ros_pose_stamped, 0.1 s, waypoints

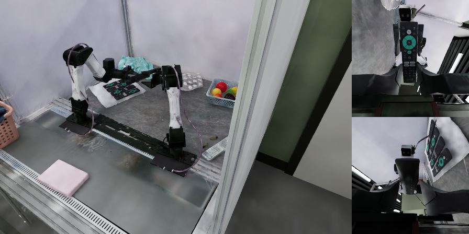R 388 110 149, 12 99 -5, -20 -3 -98, 61. L 349 140 160, 43 -90 -7, 19 2 98, 44. Camera -712 -644 902, 70 33 -64, 43 -90 0
right_pose: {position: {x: 0.3885, y: 0.1103, z: 0.1492}, orientation: {x: -0.717, y: 0.116, z: 0.027, w: 0.687}}
right_gripper: {position: 0.0613}
left_pose: {position: {x: 0.3492, y: 0.1396, z: 0.1599}, orientation: {x: 0.696, y: 0.226, z: 0.091, w: 0.676}}
left_gripper: {position: 0.0437}

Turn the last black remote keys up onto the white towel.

right_pose: {position: {x: 0.3781, y: 0.0520, z: 0.1491}, orientation: {x: -0.716, y: 0.115, z: 0.025, w: 0.688}}
right_gripper: {position: 0.0624}
left_pose: {position: {x: 0.3391, y: 0.1904, z: 0.1549}, orientation: {x: 0.733, y: 0.195, z: 0.107, w: 0.643}}
left_gripper: {position: 0.0000}
